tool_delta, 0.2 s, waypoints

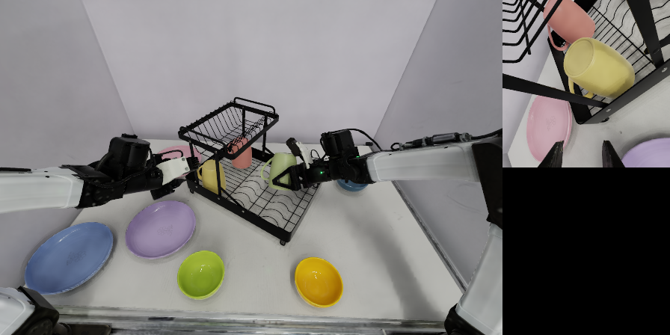R 100 455 472, -82 50 27, -52 -48 -71, 81. L -201 434 465, 38 57 73, 37 63 -68, 34. Camera 591, 1 66 76, 100 -1 0

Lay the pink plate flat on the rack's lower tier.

R482487501510484476459 L475488514485499515501
